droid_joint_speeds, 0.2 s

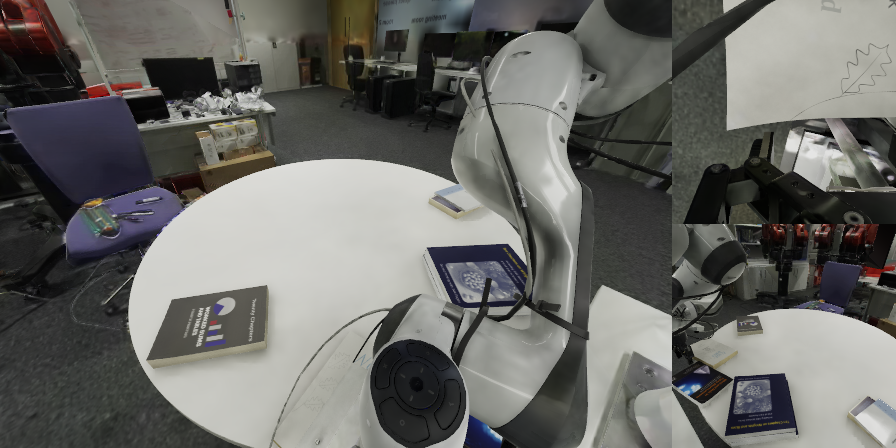R joints -16 56 59 -136 -83 134 -87, 256 358 4, -1 -2 -100, 24 -97 2, 87. Camera 228 464 562, 63 -50 -60, -64 -77 -3

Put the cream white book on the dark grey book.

[0.00, 0.02, 0.01, 0.00, 0.01, -0.02, -0.01, 0.00]
